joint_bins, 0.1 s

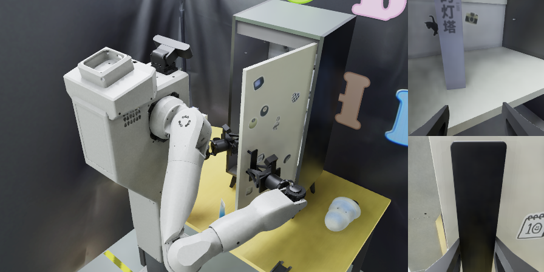R joints 53 -25 -56 127 -50 -6 98, 168 -379 510, 22 97 -6, 98 -22 0, 31. L joints -3 15 -48 -113 8 10 -25, 468 -123 370, 90 -43 1, -43 -90 1, 52. Camera -845 -986 1461, 63 53 -56, 64 -77 0

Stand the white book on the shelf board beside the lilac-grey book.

128 128 128 128 128 128 128 0 125 134 127 126 130 124 128 152
